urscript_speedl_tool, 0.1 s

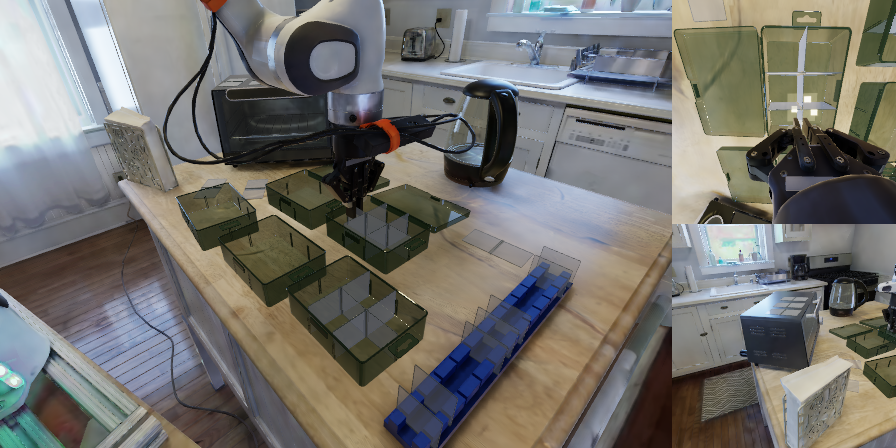R 23 337 571, -1 100 -1, -77 -2 -64, 13. Camera 384, -2 54 84, 100 4 0

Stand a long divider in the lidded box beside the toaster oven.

speedl(in_tool([0.006, -0.006, 0.003, -0.01, 0.09, -0.04]), a=5)
rq_move(191)
